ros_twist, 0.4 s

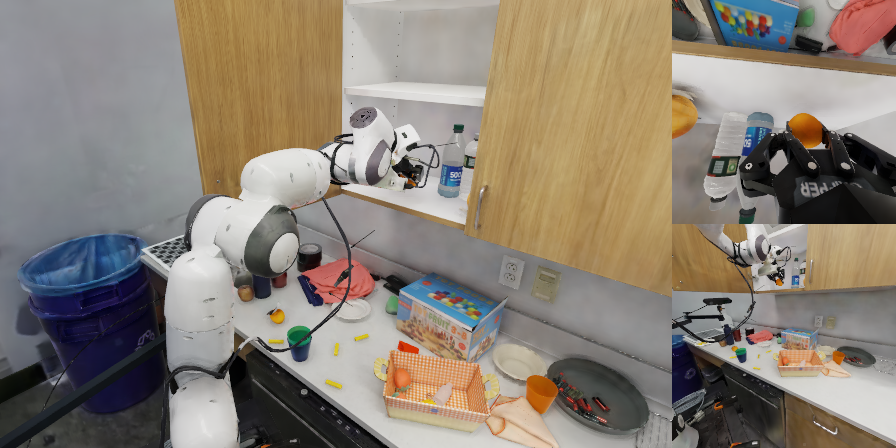R 721 279 570, 71 27 -65, -38 92 -3, 48. Camera -51 -567 938, 47 78 -42, 86 -52 0

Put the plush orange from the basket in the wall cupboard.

twist: {linear: {x: 0.051, y: 0.017, z: -0.034}, angular: {x: 0.00, y: 0.00, z: -0.01}}
gripper: {position: 0.008}
